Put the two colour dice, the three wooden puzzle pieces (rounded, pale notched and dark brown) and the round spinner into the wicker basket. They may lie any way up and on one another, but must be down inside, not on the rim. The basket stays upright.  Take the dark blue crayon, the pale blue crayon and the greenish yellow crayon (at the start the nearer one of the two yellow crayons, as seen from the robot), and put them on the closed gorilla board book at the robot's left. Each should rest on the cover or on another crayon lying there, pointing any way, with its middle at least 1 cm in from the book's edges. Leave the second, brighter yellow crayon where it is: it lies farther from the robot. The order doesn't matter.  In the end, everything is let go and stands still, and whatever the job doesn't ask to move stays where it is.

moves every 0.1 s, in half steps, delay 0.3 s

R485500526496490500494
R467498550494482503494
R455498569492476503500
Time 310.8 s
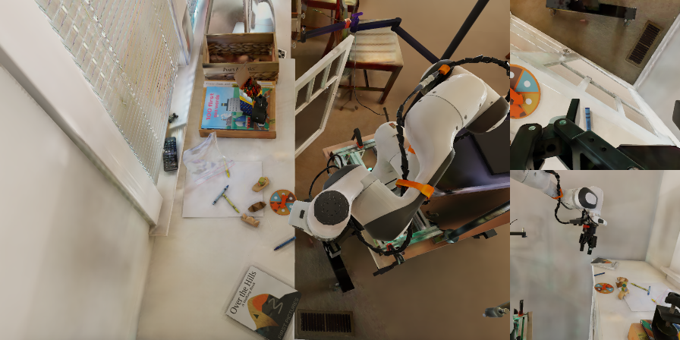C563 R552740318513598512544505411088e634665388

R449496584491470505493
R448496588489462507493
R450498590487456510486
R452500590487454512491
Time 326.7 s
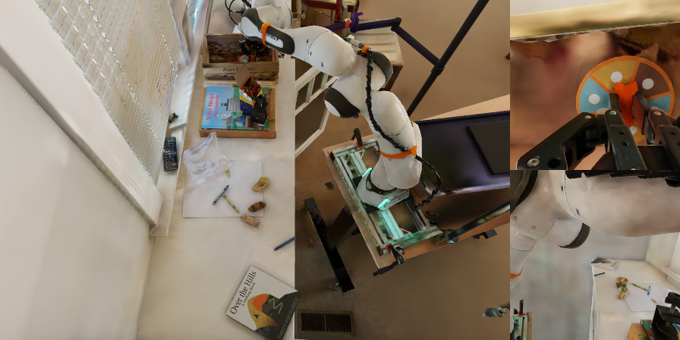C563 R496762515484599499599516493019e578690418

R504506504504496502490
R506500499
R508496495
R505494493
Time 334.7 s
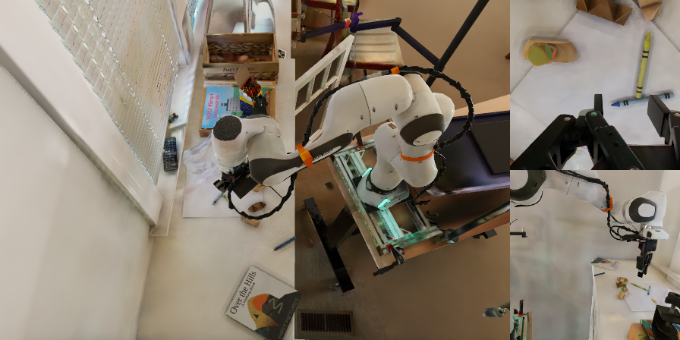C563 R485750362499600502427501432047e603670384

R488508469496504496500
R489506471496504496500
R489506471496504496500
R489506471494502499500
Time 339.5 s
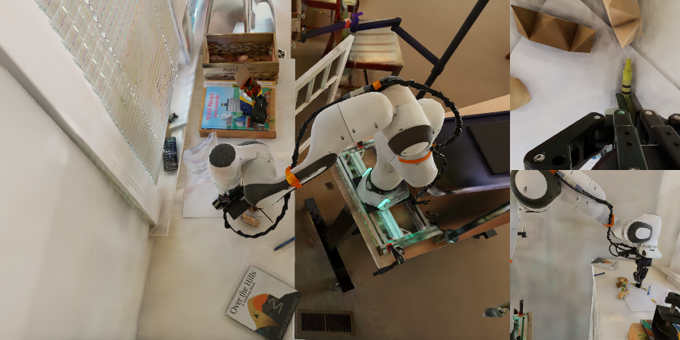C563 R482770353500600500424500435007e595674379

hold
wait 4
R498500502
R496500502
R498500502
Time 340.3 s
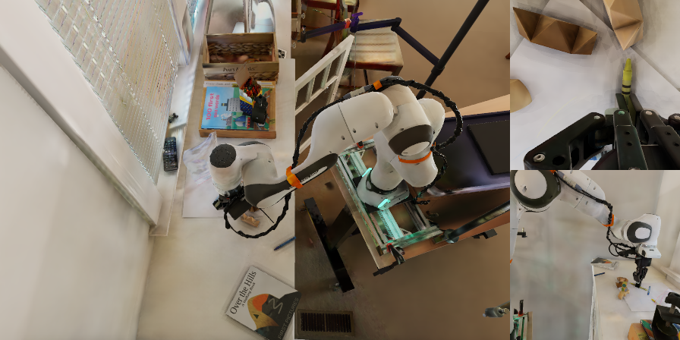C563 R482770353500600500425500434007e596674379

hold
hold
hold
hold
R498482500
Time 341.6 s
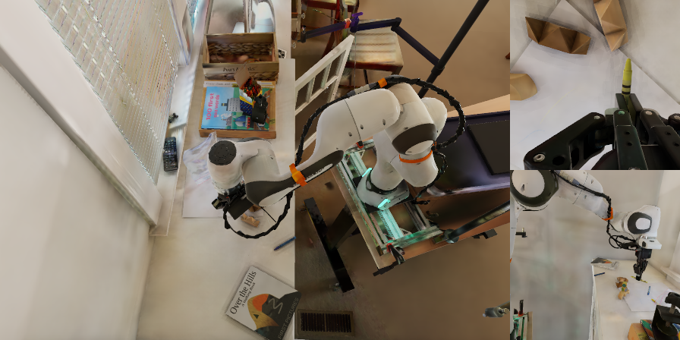C563 R482759349499600500426499432007e598673379

R533470416502460496494
R533472416502458496494
R531474416502456498494
R529478414500456498494
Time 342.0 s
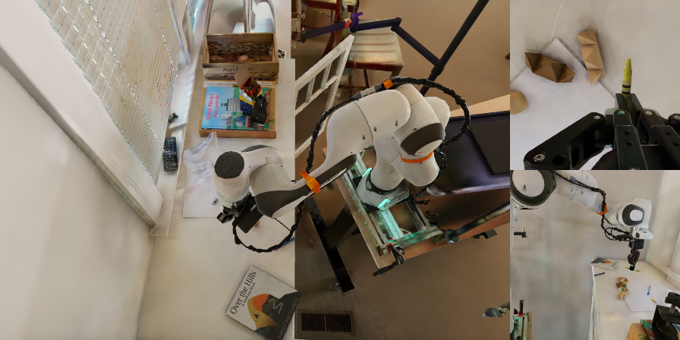C563 R487752335498600500436499424007e600672377

R529484414500454498494
R528488412502452496494
R526492412502450496494
R524498409502450498494
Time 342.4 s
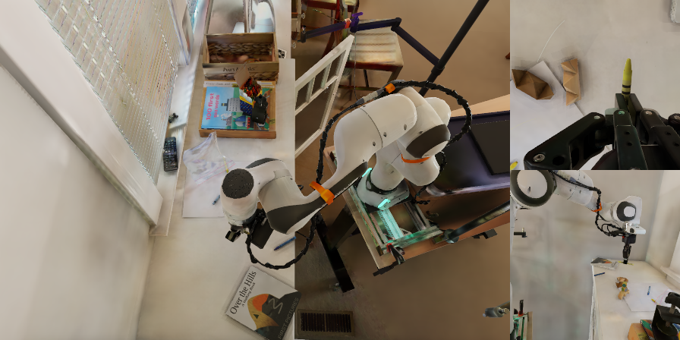C563 R492749324498600500450499414007e601672375

R522502409502450498494
R522506409502450498494
R522508407502452496494
R522510407502452496494
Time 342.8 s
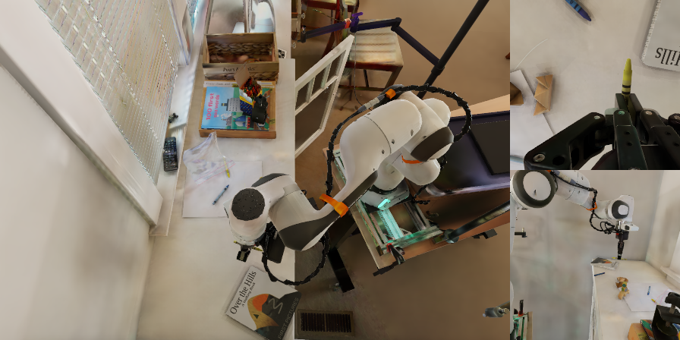C563 R498747310499600499470499405007e602673373

R522514407502454498494
R520518407502456498494
R520526409502458498494
R520532409502460498494
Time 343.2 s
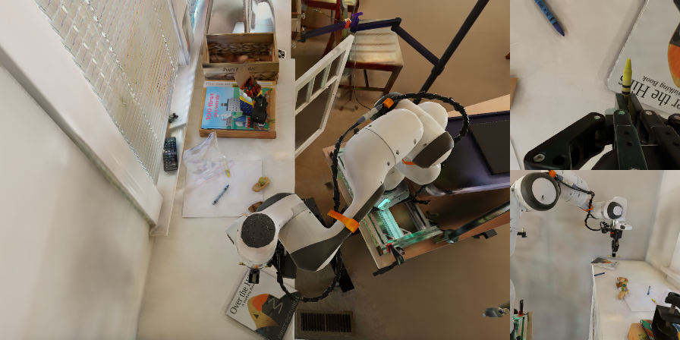C563 R504747295499600499495499400007e600675368

R517544416502464498494
R512548424502468498494
R501542441500476498494
R495542452498482500494
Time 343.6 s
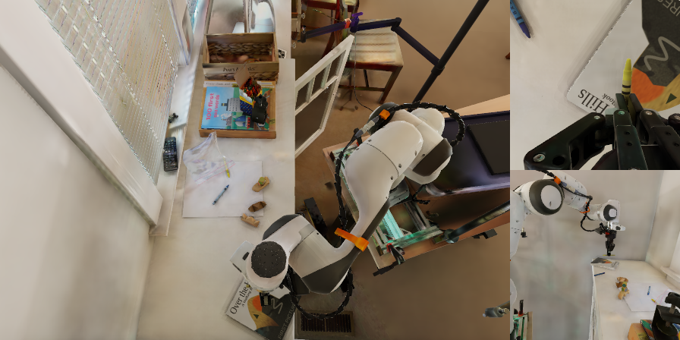C563 R509751282499600500513500401007e599677363

R490540463498486500494
R488538469498488500494
R491536471498490500494
R489530473496490500494
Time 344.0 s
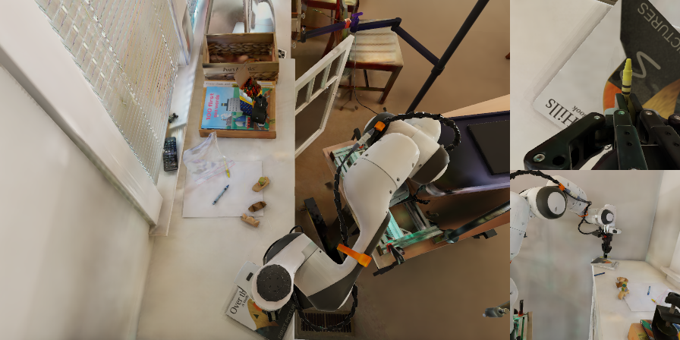C563 R512757274500600501523501403007e597680358

R489526477496492500494
R488524481496492500494
R490524485496494500494
R490526487496494500494
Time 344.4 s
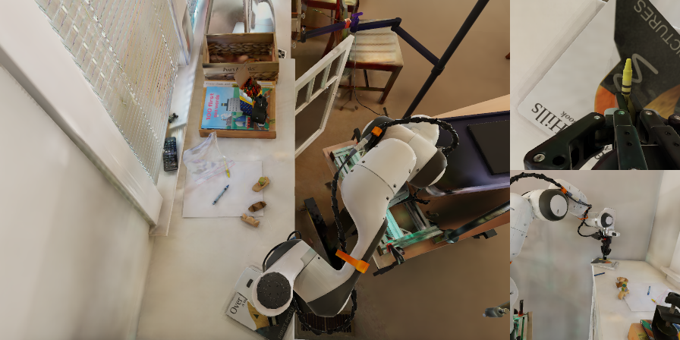C563 R512762272501600501525501403007e596682356

R493526489496494500494
R493522491496494500494
R495516491498494500494
R495512492498494500494
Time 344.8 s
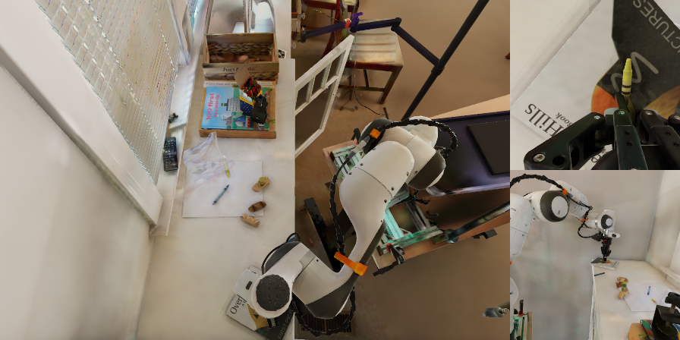C563 R512764271500600501525501403007e595683356

R495510492496494500494e489502505
R495510492496494500494
R495510492
R494508497
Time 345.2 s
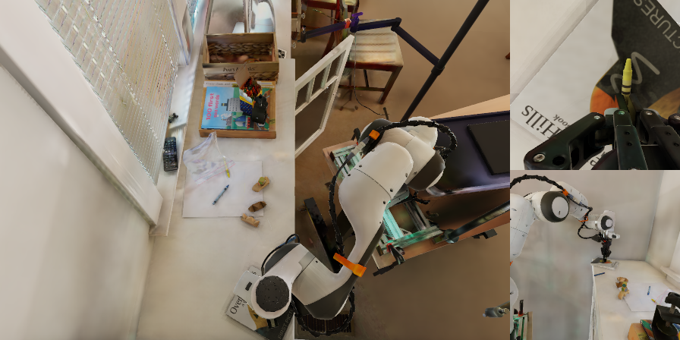C563 R512765271500600501525501403007e595683355

R494506499
R496504500
hold
hold
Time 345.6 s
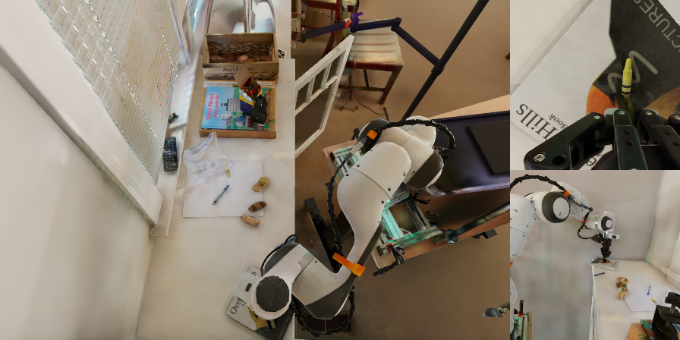C563 R511766270500600500527500404007e594683356

hold
hold
R502500500500500500514
R502500500500500500511
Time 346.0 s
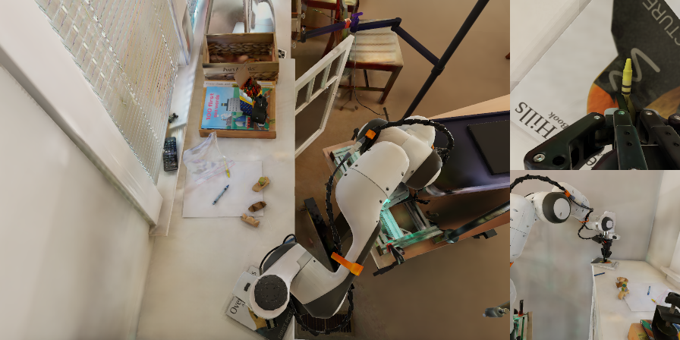C563 R511766270500600499528499404007e594683356

R502500500500500500510
hold
hold
hold
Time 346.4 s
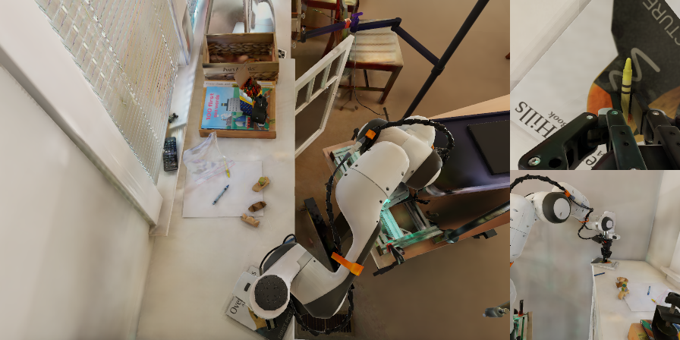C563 R511766270500600500528500404018e594683356

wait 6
R502482502
R502464502
R509426523502498500500
R517392546502494500500
R526384574502490500510
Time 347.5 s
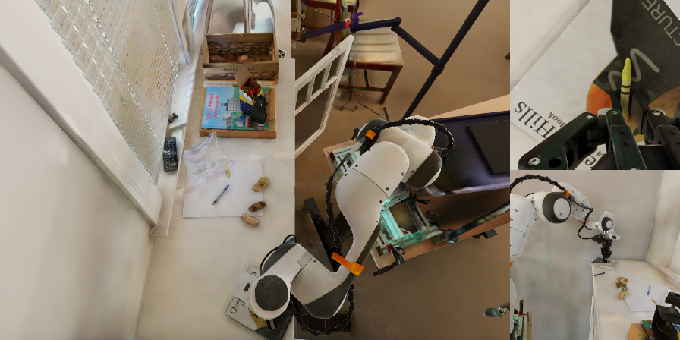C563 R511766270500600499528499404017e594683357

R531388593502486498510
R536414605502486498514
R542440608502486496506
R546460607502486496510
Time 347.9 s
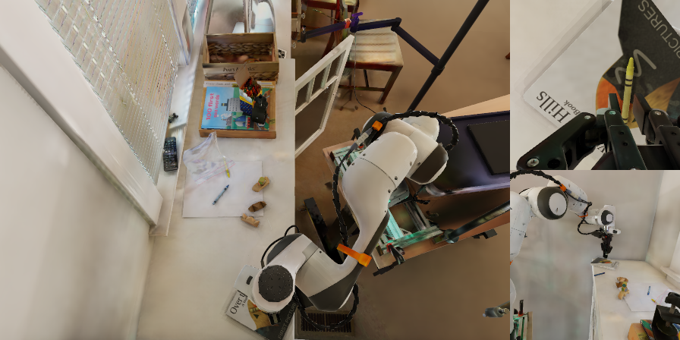C563 R512755274499600499531499405024e597679360

R550472605502484496505
R552480605500486496509
R552486605500486496506
R550496603498486496508
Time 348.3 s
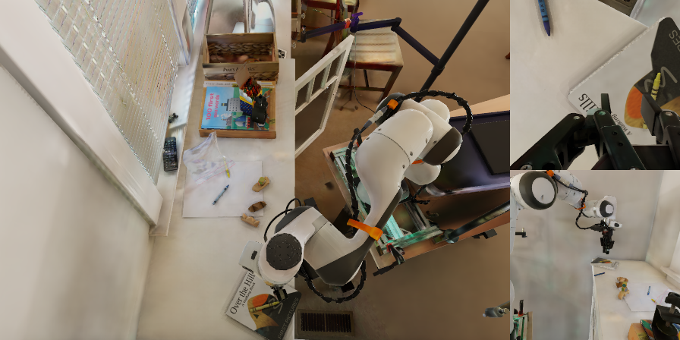C563 R515745288498600500538501407037e605673369

R545506598496488498500
R534506569494492499500
R530516555494494499500
R527520545494494499500
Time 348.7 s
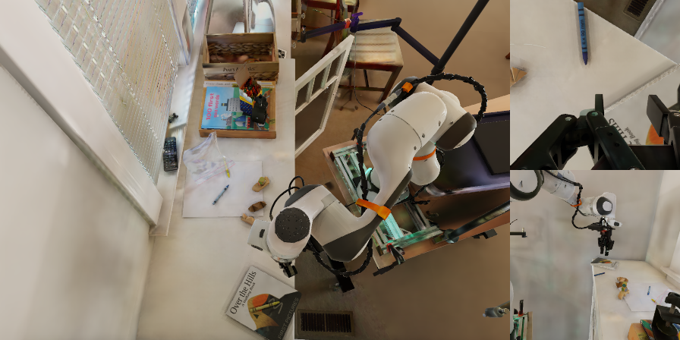C563 R521744303500600503544503410047e613668378

R523522540494494499500
R518516532494496499500
R513514525492498499500
R510512517492498501500
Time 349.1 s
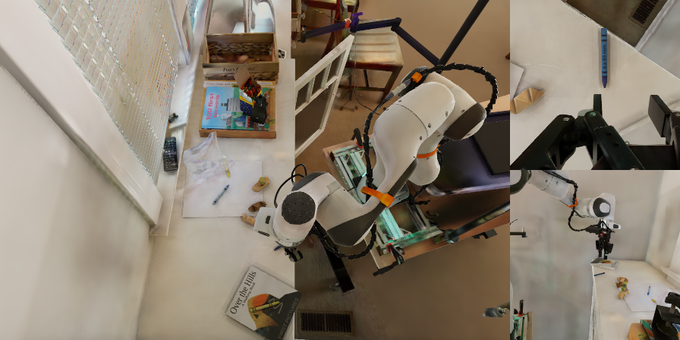C563 R524748313500600503548503412049e619666383

R507510511492500501500
R507508509494500499500
R505506508
R503504508
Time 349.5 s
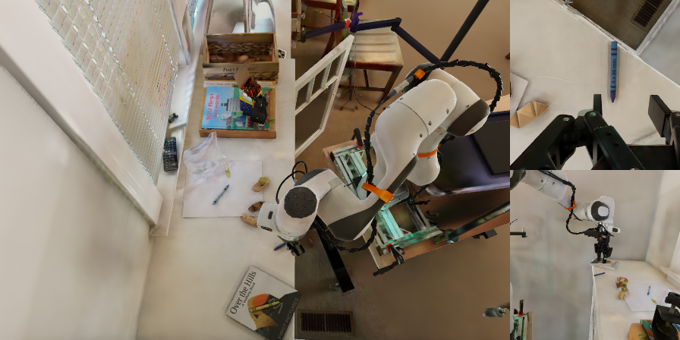C563 R526751316500600503549502413049e622666386

R503504508494500501500
R503502506494500501500
R502496504494500501500
R500490502494500501500
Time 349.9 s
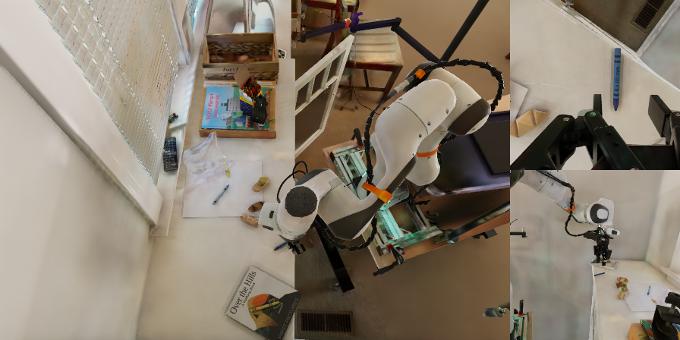C563 R527755318500600503549502413049e623665386

R498488500494500501500
R498486500
R498488498
R500492498
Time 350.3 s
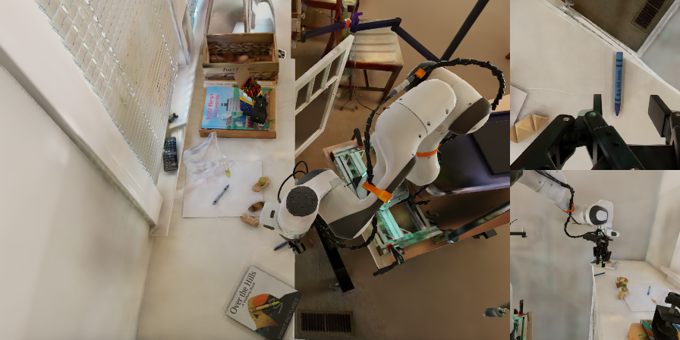C563 R528756319500600502549502413049e623665387

hold
hold
hold
hold
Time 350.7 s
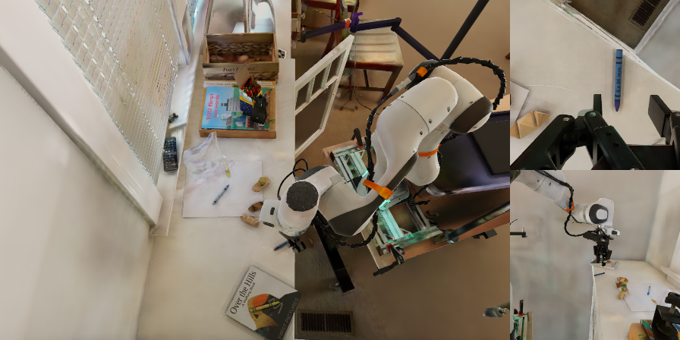C563 R527754319499600500549500413049e624665388

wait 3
R500526500500498500477
R502546502500496500477
R502556502500496498481
R502558502502498498490
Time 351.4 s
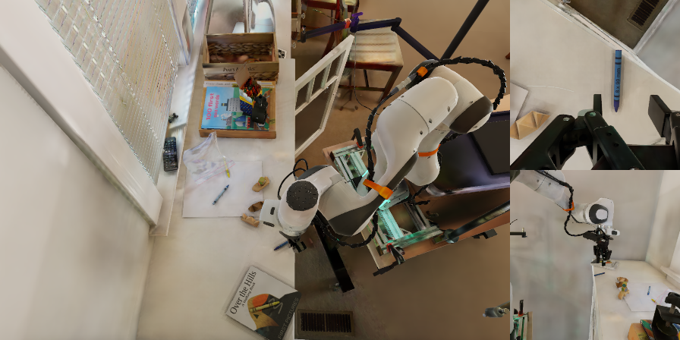C563 R527754319500600500549500413047e624665388

R498550500
R496542498
R496534498
R496528498
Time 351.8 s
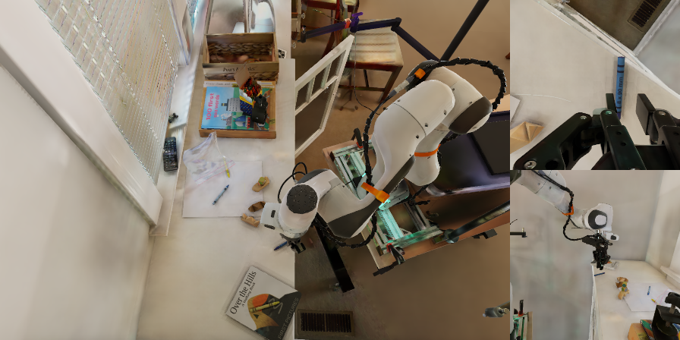C563 R528762319500600500551500414025e623665387

R496520498
R496518498
R496520498
R496522498
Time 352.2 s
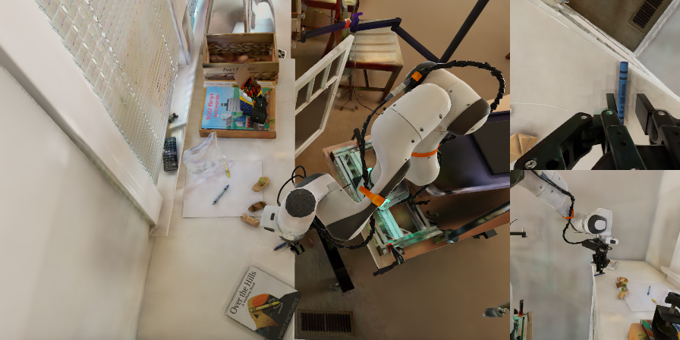C563 R528766319500600500551500414025e622665386

R496520498
R494514499
R494508499
R494506499
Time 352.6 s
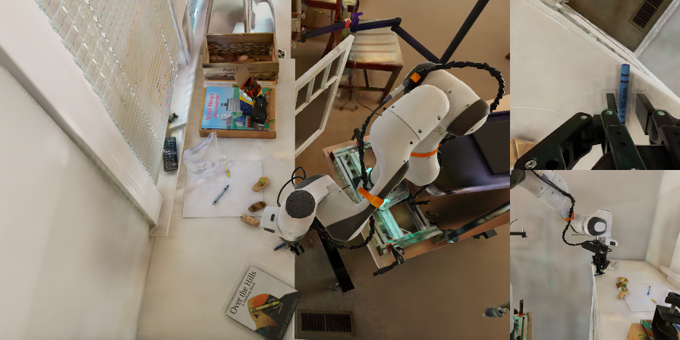C563 R528769319500600500551500414025e622665386

R494504499
R494504499
R496504498
R496502498500498500476
R496500498500498500476
R496500498500500500479
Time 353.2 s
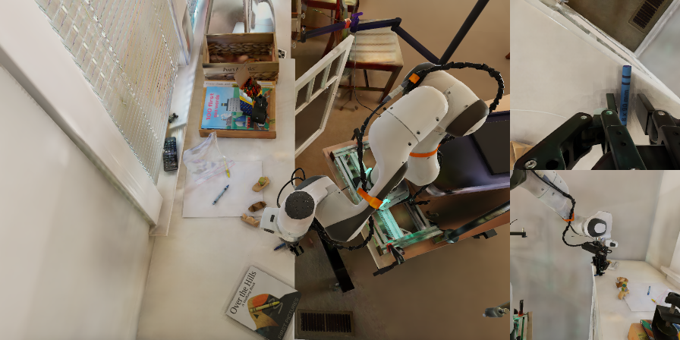C563 R528770319500600500551500414025e621666386

R498500500500500500489
R498500498500500500494
R498500498500500500494
R498500498500500500494
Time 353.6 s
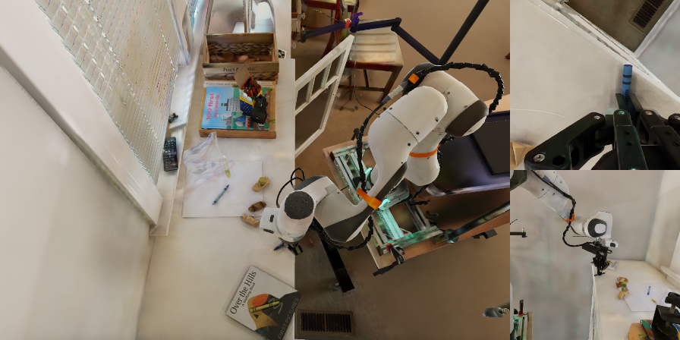C563 R528770319500600500551500414007e621666386

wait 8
R502482500
R502464500
R494432483
R490406469502502498494
R484402449502508498494
R480410432502512498494
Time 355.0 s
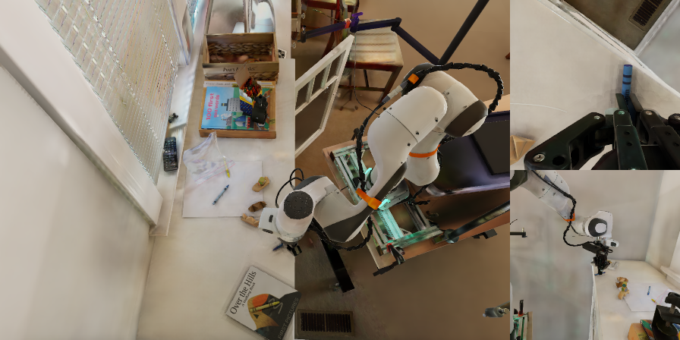C563 R527769319499600499551500414007e621666385

R475436418504518496494
R470456411504520496494
R465476407503522494494
R463488406503522494494
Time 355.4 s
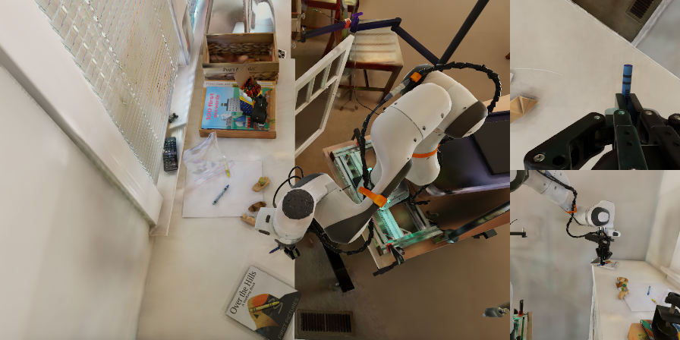C563 R523755312498600498549499413007e619666384

R461494408503524494494
R461502408504524496494
R463510408504522496494
R466522413506520495494
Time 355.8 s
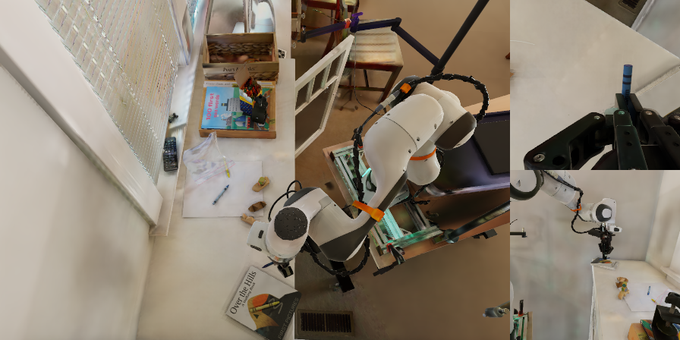C563 R518751299498600498542499409007e611669376

R469530423506518495494
R476526444506516495494
R481526460506512497494
R487522473504510498494
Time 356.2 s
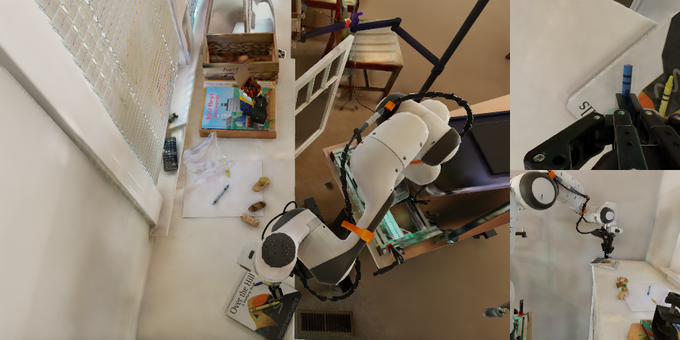C563 R512755286499600498534498406007e602674368

R492518481504508500494
R496516484504508500494
R498510484504506500494
R499510488502506502494
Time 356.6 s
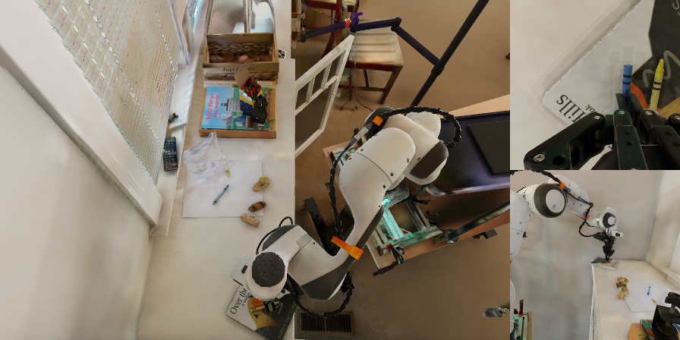C563 R509761279500600498531498405007e597679362

R499508492502506502494
R500508496502506502494
R500508496
R500508496
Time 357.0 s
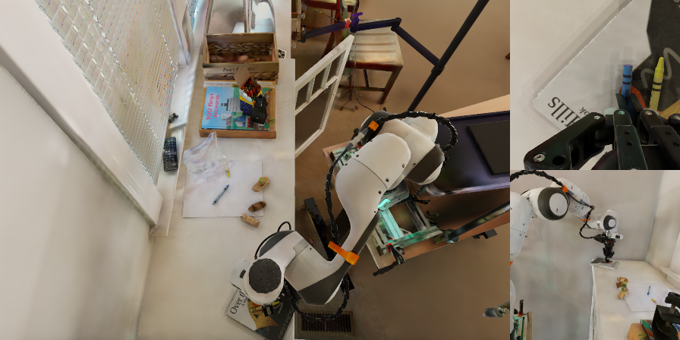C563 R508764278501600499530499405007e595681360

R500504496
hold
hold
hold
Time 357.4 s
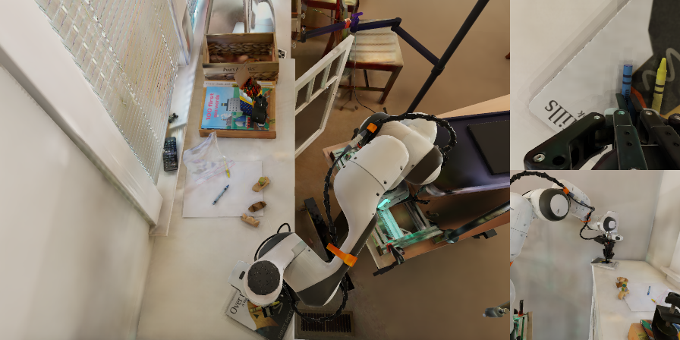C563 R508766277502600500530499404007e594681359

R502500498500504504514
R502500498500504504511
R502500502502502502510
R504500504
R502500504
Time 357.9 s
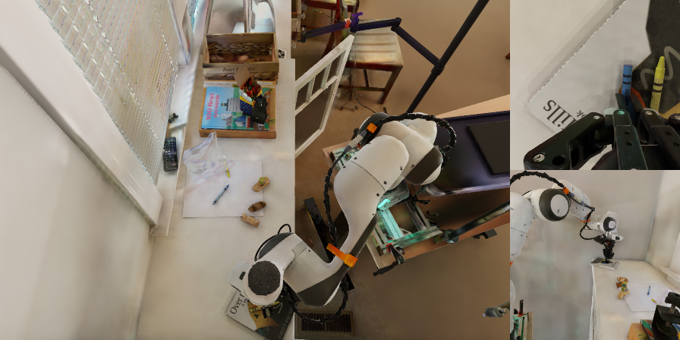C563 R508766277501600499529499404007e594681359

R503500506
R503500506
R503500506
R503500506
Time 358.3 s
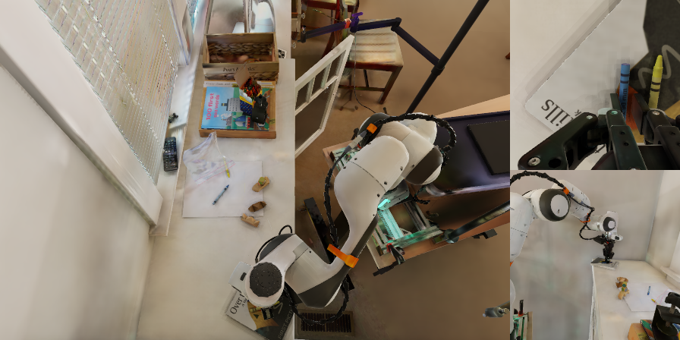C563 R508766276500600499528499404017e594681359

R503500506
R503500506
R503500506
R503482506
R503464506
R493428527500494500500
R481394546500488500500
R471388566498484500500
R467398578498480500500
R465422584498478498507
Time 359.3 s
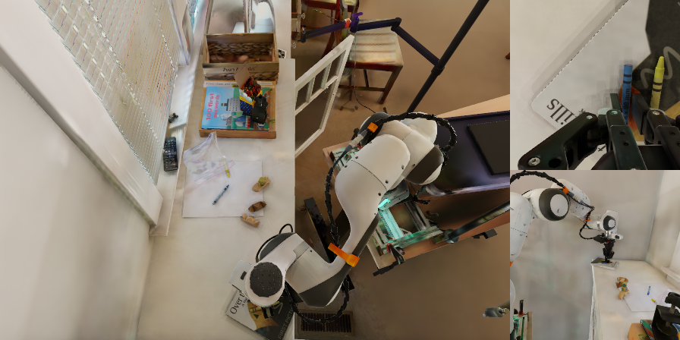C563 R508763278500600501528501404017e595681360

R465440584498476498507
R467452582498474498508
R469456580496474498500
R471460582496472496505
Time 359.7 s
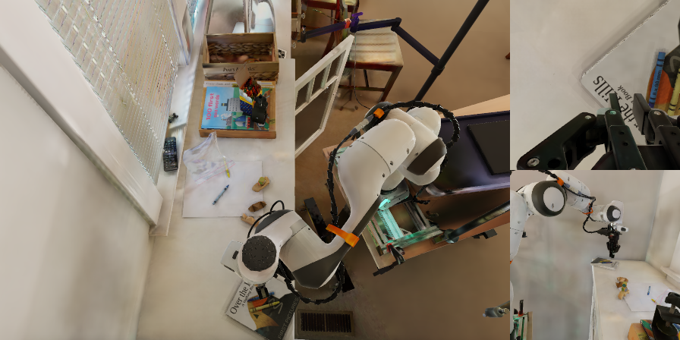C563 R503750290499600501535501406022e596678365

R473462584496472496500
R475466585496472496506
R475470585494472497500
R477474583494470497507
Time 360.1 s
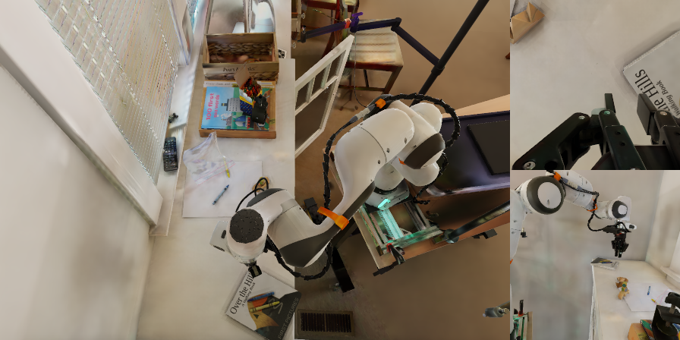C563 R496746303499600502545502411029e596676369

R477476583494470497500
R477476583494470497505
R477478581492470497500
R477480581492472497505
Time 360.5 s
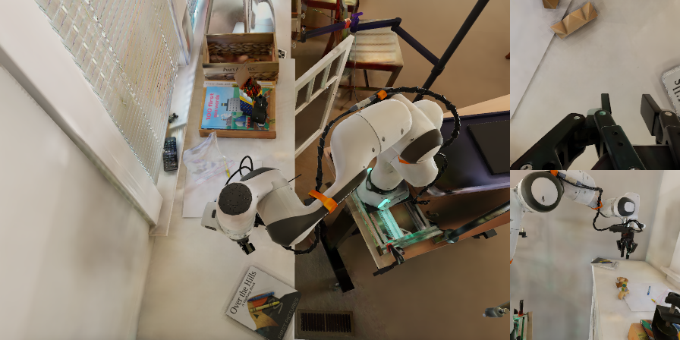C563 R490743317499600503555503417036e596675373

R477482579492472497500
R477484579492472497505
R476488577492472497500
R475492577492474497500
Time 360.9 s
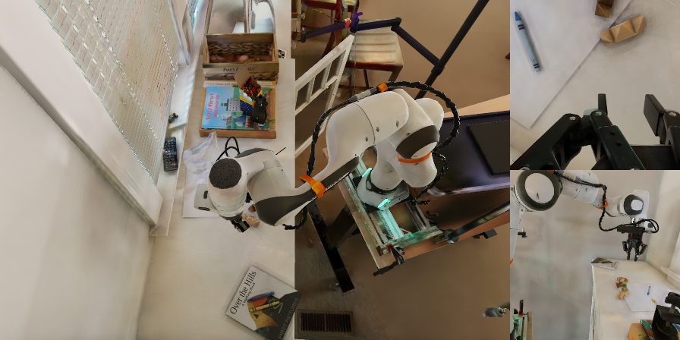C563 R485742329499600504564503423041e596674376

R472498576492474497500
R472508574490476497500
R469516568490478499500
R475514543490482499500
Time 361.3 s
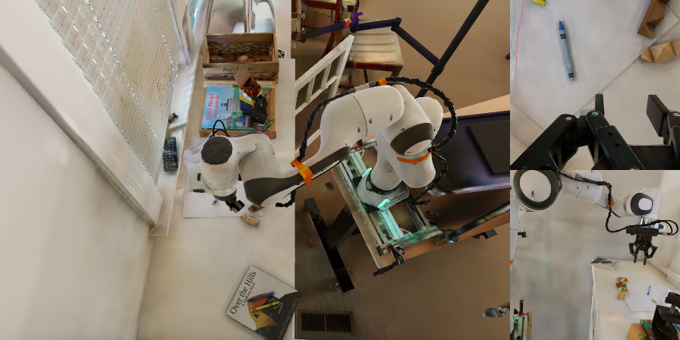C563 R480742343499600504572503431046e595674379

R471520531490484501505
R470524521490486503505
R468526518490488503500
R471520513491490505500
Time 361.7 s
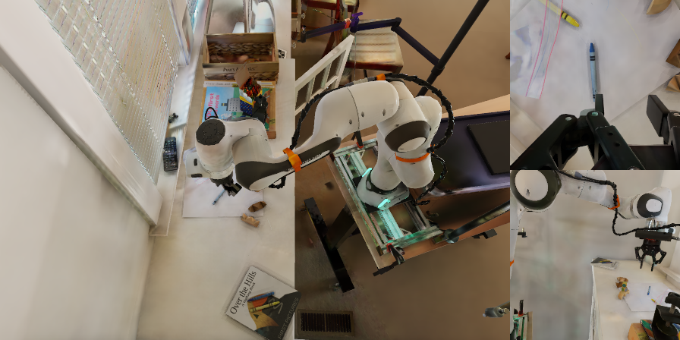C563 R478744357502600504578501437046e594674382

R475518509491492505500
R476516503491492505500
R480514498491494505500
R479514496491494505500
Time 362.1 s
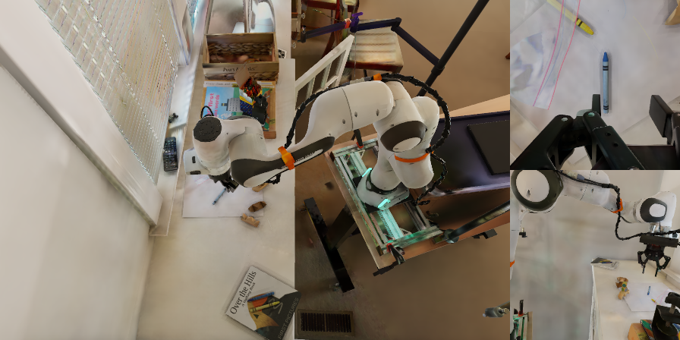C563 R475749362502600504580501441051e592675382

R479512496491494505500
R479512496491494505500
R480512498491496505500
R481508496491496505500
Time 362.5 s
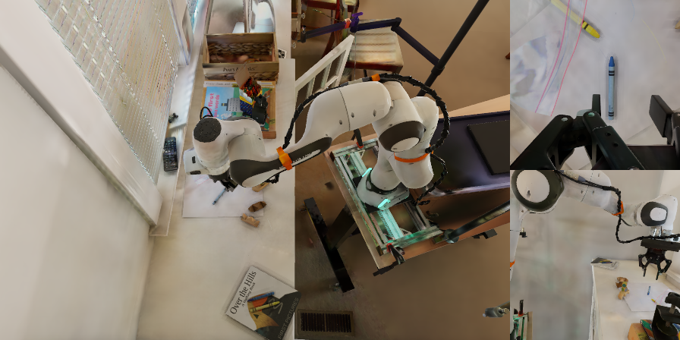C563 R475752364502600504581501441051e591675383

R481502494491496505500
R483496492489496505500
R483494490489496505500
R483492490491496505500
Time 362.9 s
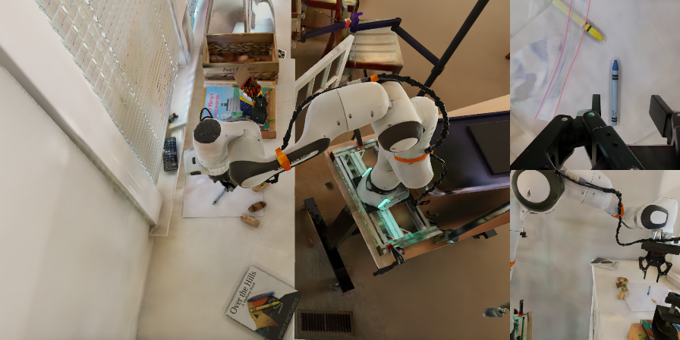C563 R474755365502600504581501442051e591676383

R483492490491494505500
R485494494492496503500
R489496495494498503500
R494496499
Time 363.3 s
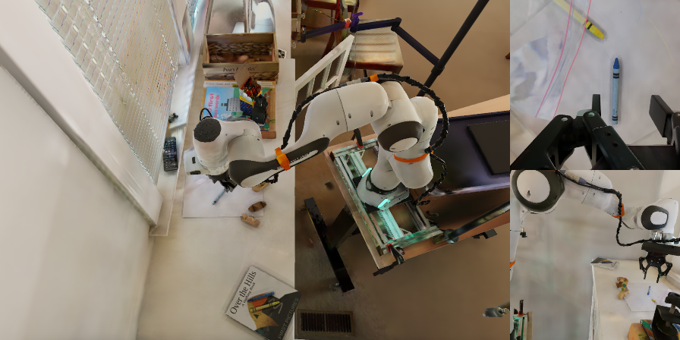C563 R473755364501600503581500442051e591676383

R496496498
hold
hold
hold
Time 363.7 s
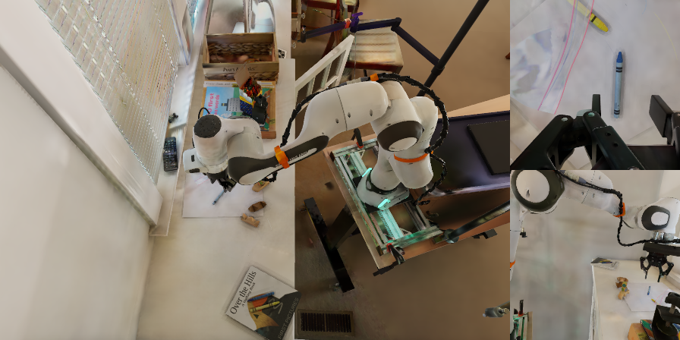C563 R472754364500600499582500443051e591676383

R498524496500498500475
R497544494502498500475
R497556494502496498479
R501560494502498498487
R503556494
